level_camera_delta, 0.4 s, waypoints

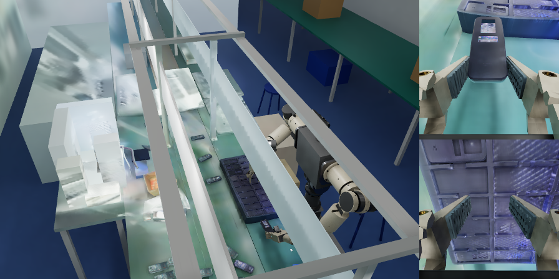R 305 1653 1716, -1 100 -1, 97 1 22, 50. L 365 1699 1320, -26 65 71, 94 0 34, 45. Camera 1777, 0 60 80, 100 0 0

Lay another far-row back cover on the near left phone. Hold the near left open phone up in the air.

R490507509500524500501 L500522498501500500488
